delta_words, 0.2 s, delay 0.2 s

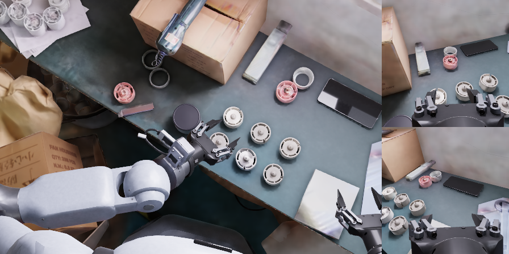R 381 1150 112, -5 59 80, 100 1 6, 79. L 93 1178 263, 63 57 52, 67 -7 -74, 61. Camera 1329, 0 97 22, 100 0 0

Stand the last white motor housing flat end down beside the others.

R right 0 open 1 L left 102 up 24 away 38 tipaway 0 open 1
